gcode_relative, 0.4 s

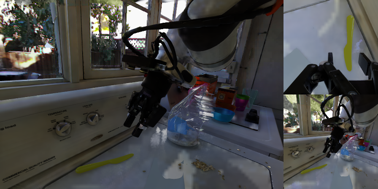R 633 494 124, 6 47 -88, 100 -9 2, 51. Camera 347 679 313, 78 -57 -26, -57 -82 7

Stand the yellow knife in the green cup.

G91 G1 X3.3 Y7.7 Z-18.7 A0.1 B-0.1 C0.0 S51.2
